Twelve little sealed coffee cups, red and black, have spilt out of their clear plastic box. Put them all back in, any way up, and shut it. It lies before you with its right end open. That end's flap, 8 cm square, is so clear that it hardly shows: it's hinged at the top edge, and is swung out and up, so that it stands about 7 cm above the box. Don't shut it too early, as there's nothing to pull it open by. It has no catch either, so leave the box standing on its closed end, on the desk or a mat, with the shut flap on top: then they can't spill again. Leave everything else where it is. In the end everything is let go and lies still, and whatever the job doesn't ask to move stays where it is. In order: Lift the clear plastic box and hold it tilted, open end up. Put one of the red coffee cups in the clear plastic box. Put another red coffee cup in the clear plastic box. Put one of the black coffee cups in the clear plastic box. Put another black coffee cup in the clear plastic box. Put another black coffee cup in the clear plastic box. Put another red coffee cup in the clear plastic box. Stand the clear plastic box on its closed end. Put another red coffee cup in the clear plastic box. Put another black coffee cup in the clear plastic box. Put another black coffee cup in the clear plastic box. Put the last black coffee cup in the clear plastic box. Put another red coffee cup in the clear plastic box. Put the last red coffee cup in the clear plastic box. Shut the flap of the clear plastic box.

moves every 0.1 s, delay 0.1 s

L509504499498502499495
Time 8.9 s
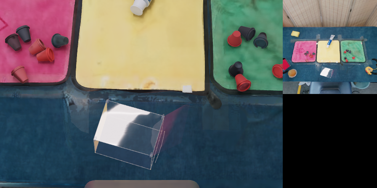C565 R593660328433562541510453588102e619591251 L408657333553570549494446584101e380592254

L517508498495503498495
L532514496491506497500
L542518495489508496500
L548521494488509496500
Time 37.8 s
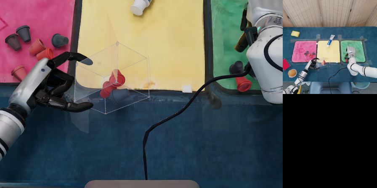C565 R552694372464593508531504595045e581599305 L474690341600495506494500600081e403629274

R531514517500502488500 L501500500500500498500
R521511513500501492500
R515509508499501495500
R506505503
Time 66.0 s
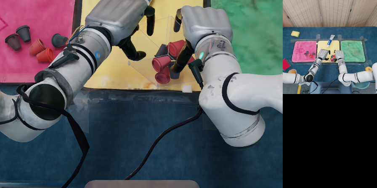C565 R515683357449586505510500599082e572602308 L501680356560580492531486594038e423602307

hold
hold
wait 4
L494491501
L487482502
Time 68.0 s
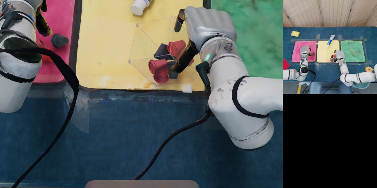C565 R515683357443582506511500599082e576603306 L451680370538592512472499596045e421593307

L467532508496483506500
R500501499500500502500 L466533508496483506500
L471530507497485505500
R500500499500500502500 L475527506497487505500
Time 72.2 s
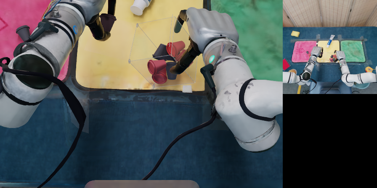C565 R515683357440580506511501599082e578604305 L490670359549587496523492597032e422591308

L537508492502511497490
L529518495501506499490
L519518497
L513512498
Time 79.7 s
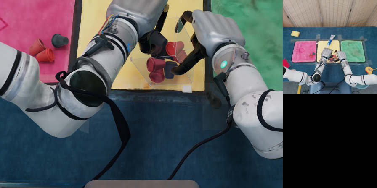C565 R515684357432573508511499599082e583607302 L506676356542591494534490594028e437595311

L500500500500500501516
L500500500500500500505
hold
hold
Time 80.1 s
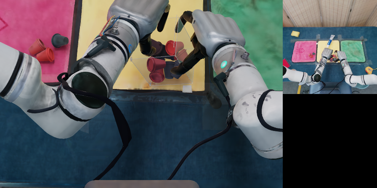C565 R515684357432573508511499599082e583607302 L506676356542591494534490594037e437595311

hold
hold
L495490501
L491480502
L476477510501498501500
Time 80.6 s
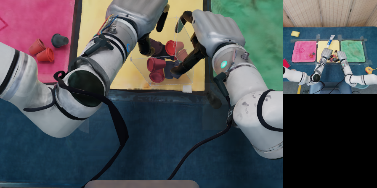C565 R515684357432573508511499599082e583607302 L504673356542591494534491594037e434592311

R500501500500500501500 L464481513500497503500
R500501500500500502500 L450490519499495504500
R501501499501500502500 L444497522499495504500
R500501499501500503500 L440501523499495505500
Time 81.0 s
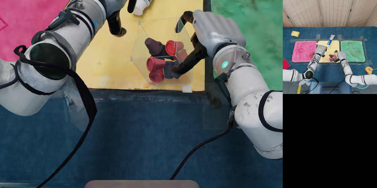C565 R516684357430571509511499599082e584608301 L486668363538592495529493595037e424583308

R500502499500501503500 L441499524499495505500
R500502499500500503500 L449507520499495505500
R499501499500500503500 L457517516499495505500
L470537510499495504500
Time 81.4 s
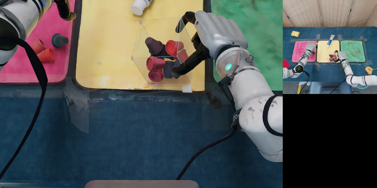C565 R516685357428569509512499599082e586609300 L466671371532595496523497597037e416583305

R500501500500500502500 L478551508499495504500
L484553503498496504500
R500502499500500502500 L486546505498496504500
L490534504499497503500
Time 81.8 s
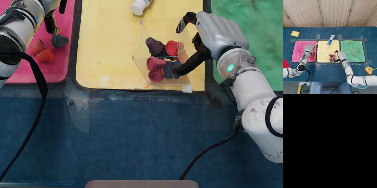C565 R516685357426567509512499599082e586609299 L457691374527596496516499599038e418594306

L493525502499498502500
L496512501
L498504500
hold
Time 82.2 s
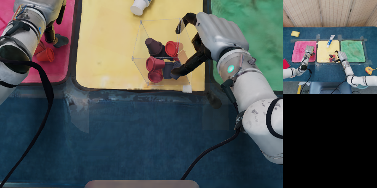C565 R516685357426567509512499599082e587610299 L456697375525597496514501599038e420601306

hold
hold
L500511500
L501522499
L501525497
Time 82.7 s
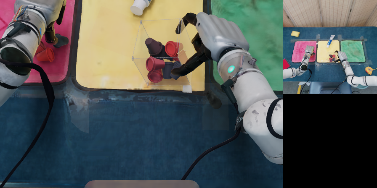C565 R516685357426567509512499599082e587610299 L456701375525597496514500599038e421604305

L501520498
L500510500501500500460
L500504499500500500460
L499500500500500500478
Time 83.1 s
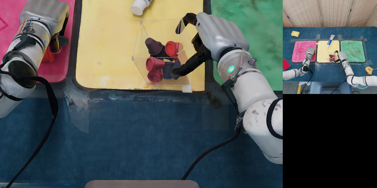C565 R516685357426567509512499599082e587610299 L456707374526597496514500599027e422609304

L499500501500500500478
L499500501500500500478
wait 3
L500488500
L500476500
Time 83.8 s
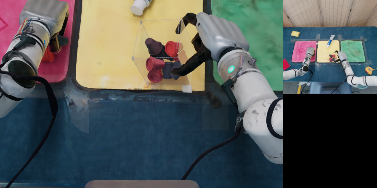C565 R516685357426567509512499599082e587610299 L456706374526597495514501599027e421606305

L504456501501501500490
L508443500502502499490
L515437499502504498490
L520438496502505498490
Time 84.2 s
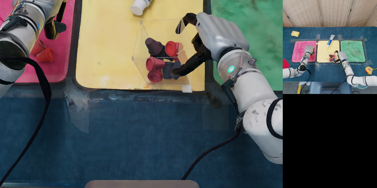C565 R516685357426567509512499599082e587610299 L458686373527596495517500599027e418591306

L526445493502506498490
L529453491502506498490
L541472486502506497490
L551487482502506497490
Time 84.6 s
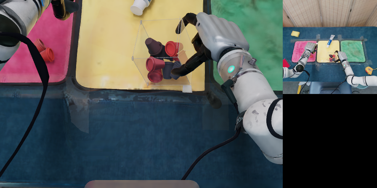C565 R516685357426567509512499599082e587610299 L470667369529595496524497597027e421579307

L560498477501506497490
L562499477502506497490
L559501478502506497490
L555504479501506498490
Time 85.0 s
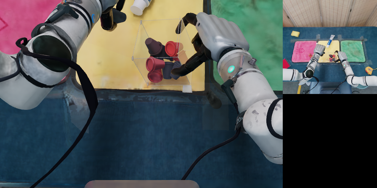C565 R516685357426567509512499599082e587610299 L494667360533594495532494594027e432582310

L540513486501504499490
L528521491
L514521496
L509515498
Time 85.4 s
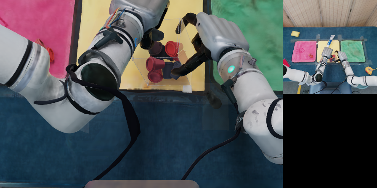C565 R516685357426567509512499599082e587610299 L506674356534594494535493593027e442589312

L504507500500500500522
L502502500500501500522
L501500500500501500517
L500500501501500500505
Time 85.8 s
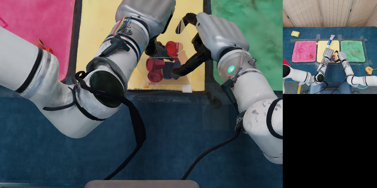C565 R516685357426567509512499599082e587610299 L507676356534594494536493593038e444592312

hold
hold
hold
hold
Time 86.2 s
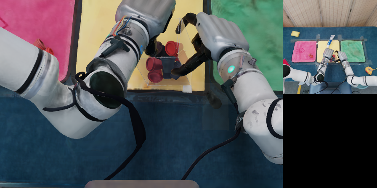C565 R516685357426567509512499599082e587610299 L507676356534594495536493593038e442590312

L496488501
L491477501
L477476507502503502500
R500500500500500501500 L464482510502506504500
L449492513503507507500
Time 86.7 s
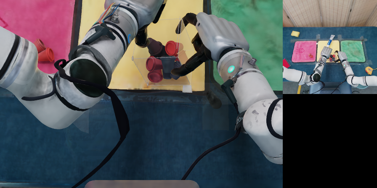C565 R516685357425566509512499599082e587610299 L498668358531595495540492591038e434584310

R501500500501500502500 L443498514504509509500
L440501513504510509500
R501501499500500503500 L440500514505510509500
R500501500500500503500 L441501514505510509511
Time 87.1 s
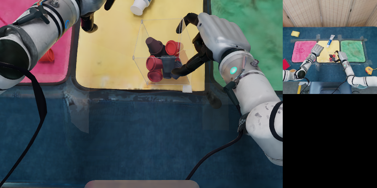C565 R516685357423563510512499599082e588611298 L475668364519598498553492584038e416578304

R501501500500500502500 L441502514504510509511
R500500500500499503500 L449514512504510509507
L458526510505510509500
R502501501501500501500 L470543504504510509500
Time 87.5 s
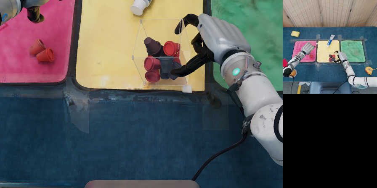C565 R516685356421561509511500599082e589612296 L454673369507600503565494576045e403582296

R501500501501500502500 L476553503504510509500
L483552502503510508500
L483548503504509509500
L488535503504507507500
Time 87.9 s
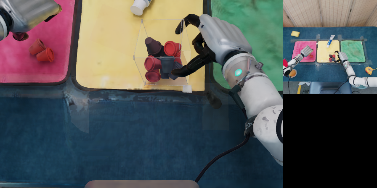C565 R516685357421560509511499599082e590612296 L444693372496600507574498567045e400598293

L492524500502506504500
L497510502501503502500
L501502501
L504499501
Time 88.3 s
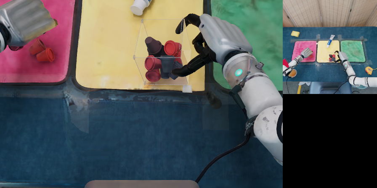C565 R516685357420560510511499599082e590612296 L442699371492599509577501564045e403604294

L503499501
L502499501
L502499501
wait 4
L500505499501505500500
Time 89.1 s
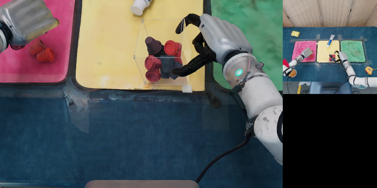C565 R516685357420560510511499599082e590612296 L442699372492599509577500563045e404605295

L500510499501511500500
L499517499501510502500
L501520499501507502500
L503518497500504500500
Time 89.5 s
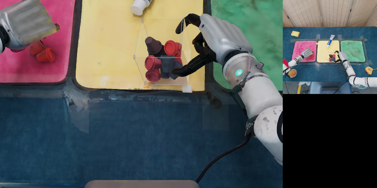C565 R516685357420560510511499599082e590612296 L442705372494599510583500555045e407608296

L501513499
L501506499500501500460
L500503499500500501460
L500501499500500500472
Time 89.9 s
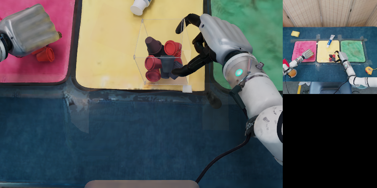C565 R516685357420560510511499599082e590612296 L443708372493599511584500554033e410613296

L500500499500500500472
L499500499500500500472
hold
hold
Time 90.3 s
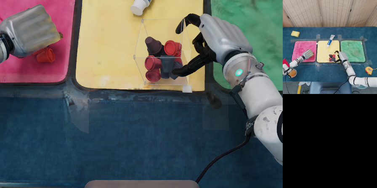C565 R516685357420560510511499599082e590612296 L443708371494599511584500554033e409611296

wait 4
L500488500
L500475500
L504455502499498498490
L508442501497496496490
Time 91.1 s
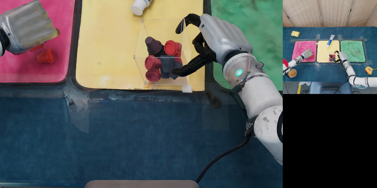C565 R516685357420560510511499599082e590612296 L443699370494599509584500555033e405603296

L514439500496493493490
L517443498494490491490
L520445496493489490490
L520445497494489490490
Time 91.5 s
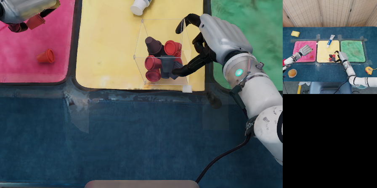C565 R516685357420560510511499599082e590612296 L449675370505600502576495565033e400583294

L524454495493489490490
L527461494493490490490
L541480490492490489490
L549497489493489490490
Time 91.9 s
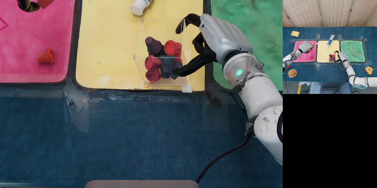C565 R516685357420560510511499599082e590612296 L460660368519598495564492576033e404571295

L556507485492489490490
L557508485493490490490
L558508485493490490490
L557509485492490490490
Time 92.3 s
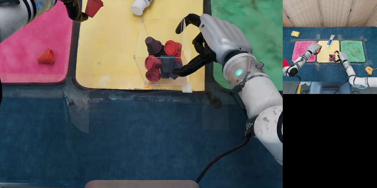C565 R516685357420560510511499599082e590612296 L483663362535593489549492587033e420570304

L556510485493490491490
L556510485494490491490
L545517488496494494490
L533524491497497497490
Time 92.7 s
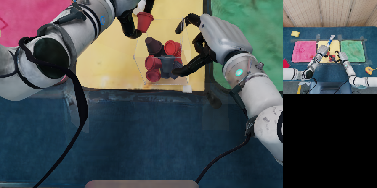C565 R516685357420560510511499599082e590612296 L504668357547587487537494593033e436576310

L519522494
L513515495
L506507498501500499521
L503503499501501499521
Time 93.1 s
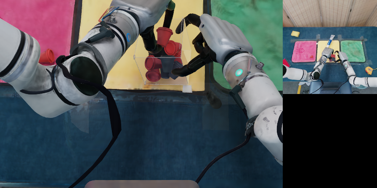C565 R516685357420560510511499599082e590612296 L509675356548587486536495593033e442583312

L500501499500500500517
L500501499499500500506
hold
hold
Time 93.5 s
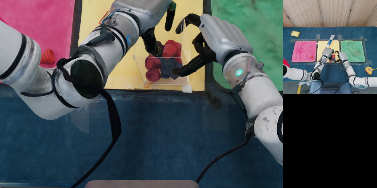C565 R516685357420560510511499599082e590612296 L509675356548586486536495593043e442584312

hold
hold
hold
L495490501
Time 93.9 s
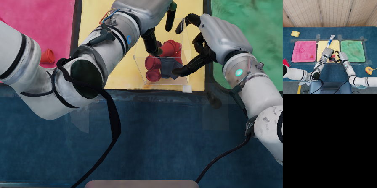C565 R516685357420560510511499599082e590612296 L509675356548586486536495593043e441582312

L489480503
L474480506500497502500
L461484507500494504500
L449493509499490505500
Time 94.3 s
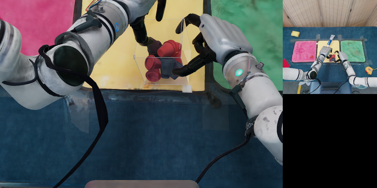C565 R516685357420560510511499599082e590612296 L500667357547587488533496594043e436576310

L442499510499489505500
L439502509499488506500
L440501509500488506500
L442502509500489506496
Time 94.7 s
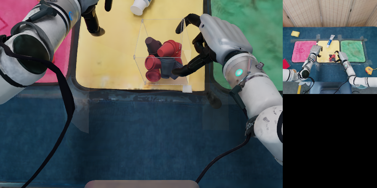C565 R516685357420560510511499599082e590612296 L477666362542591495518498598043e428571308

L442504509499489506500
R501501500500500502500 L454519506499489506500
R501501500500500503500 L465532505499489505500
R502502499500500503500 L475548500498489505500
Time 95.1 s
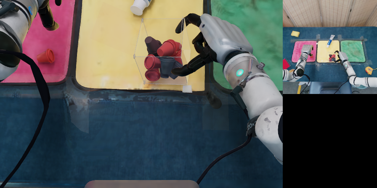C565 R516685357419558510511499599082e591613295 L459673365535594500502499600043e425575308

R500502499501500505500 L477554502499488506500
R500502499501500504490 L482553499498490505500
R500502498500500503490 L483547499499491504500
L487534499499493504500
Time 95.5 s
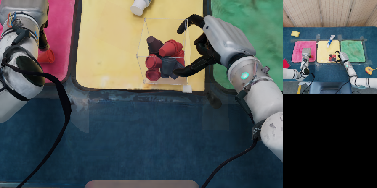C565 R517686357416554511512499599082e592614293 L451693367528596504487499599043e430591310

L491525498499495503500
R498501499 L495512499
R498501499 L497505497
L498501499
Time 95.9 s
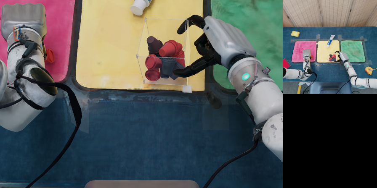C565 R516686357416553510512499599082e592615292 L449699367525597505483500599043e433598310

L499502499
L499502499
L499502498
L499501498
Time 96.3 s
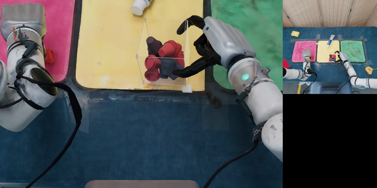C565 R516686357416553510512499599082e592615292 L449699367525597505483500599043e433598310

hold
hold
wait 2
L500512499500501500500
L500523499
